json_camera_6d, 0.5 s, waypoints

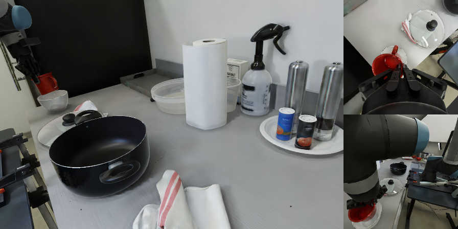R -593 -155 969, 36 88 32, -8 37 -93, 4. Camera 387, -10 -90 -43
{"arm": {"position": [-0.593, -0.155, 0.969], "rotation": [0.931, -0.304, -0.201, -0.079, 0.369, -0.926], "gripper": 0.004}}

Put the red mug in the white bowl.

{"arm": {"position": [-0.583, -0.098, 0.995], "rotation": [0.931, -0.304, -0.200, -0.080, 0.366, -0.927], "gripper": 0.000}}
